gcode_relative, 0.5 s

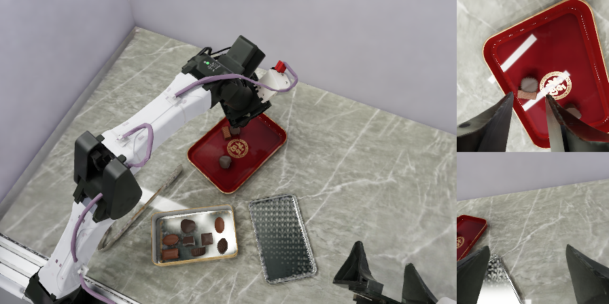R 308 -219 232, 100 5 0, 5 -98 -18, 89. L 535 127 96, 37 -29 -88, -70 -71 -6, 40. Camera 167 -7 773, 36 17 -92, 41 -91 -1

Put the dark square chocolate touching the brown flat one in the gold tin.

T2 G91 G1 X0.5 Y-1.8 Z-15.5 A-0.4 B1.2 C0.0 S41.2
